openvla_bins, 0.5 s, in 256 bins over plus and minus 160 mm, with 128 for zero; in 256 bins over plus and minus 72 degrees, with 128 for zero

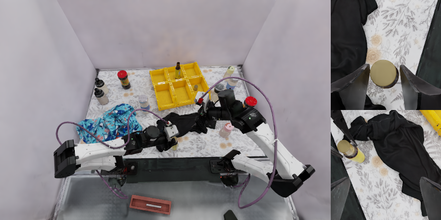R 147 40 764, -74 3 67, 39 -79 47, 90. L 49 153 847, 86 -6 51, 35 80 -48, 40. Camera 949, -3 -51 -86

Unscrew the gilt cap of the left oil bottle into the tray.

108 158 125 127 132 124 255 105 118 105 129 129 127 252
